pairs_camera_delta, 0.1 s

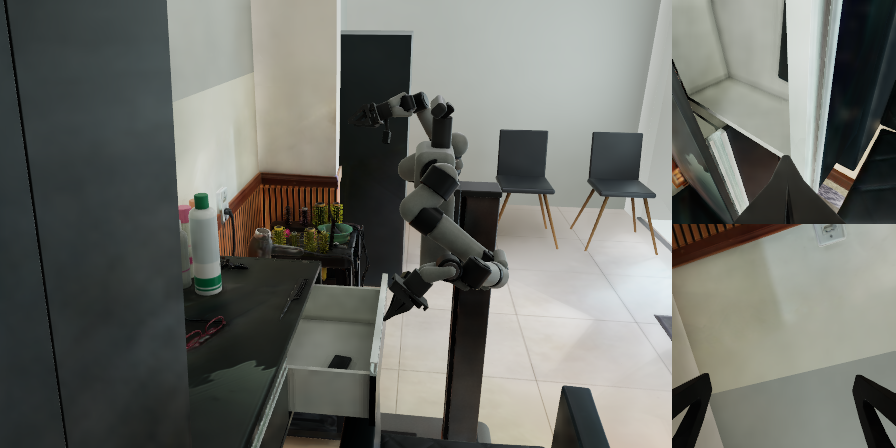R 63 -353 2052, -92 30 24, -23 6 -97, 89. L 122 223 1418, -64 74 19, 76 64 7, 0. Camera 891, 0 -94 -34

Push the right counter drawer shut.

L: position x=+15 y=+32 z=+6 rotation rx=+1.3 ry=-2.5 rz=+1.2
